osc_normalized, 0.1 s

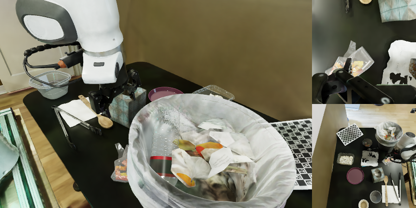R 344 -88 180, 22 15 -96, 97 6 23, 84. Camera 126 -487 498, 55 62 -56, 76 -64 5

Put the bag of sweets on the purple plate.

[-0.035, -0.033, -0.083, 0.014, 0.065, -0.197, -1.00]
